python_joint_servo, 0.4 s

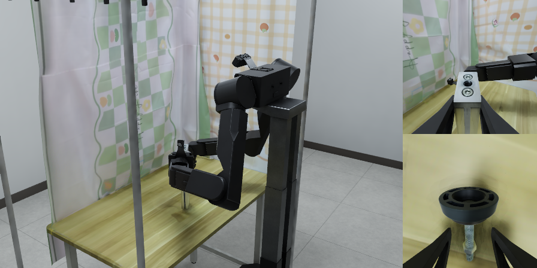R joints -20 -1 24 -60 -8 -3 66, 454 -70 31, 22 8 -97, 31 -95 -1, 52. L joints -21 -37 -1 108 25 -46 16, 267 173 296, 51 -85 8, -86 -52 -2, 30. Camera -742 1464 979, 54 -77 -34, -82 -58 0
right.servo_j([-0.357, -0.019, 0.421, -1.048, -0.146, -0.055, 1.153])
right.gripper.move(0.052)
left.servo_j([-0.372, -0.644, -0.016, 1.880, 0.436, -0.805, 0.284])
left.gripper.move(0.030)

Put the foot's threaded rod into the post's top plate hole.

right.servo_j([-0.372, -0.027, 0.424, -0.984, -0.150, -0.050, 1.103])
right.gripper.move(0.051)
left.servo_j([-0.377, -0.653, -0.016, 1.835, 0.416, -0.797, 0.268])
left.gripper.move(0.000)
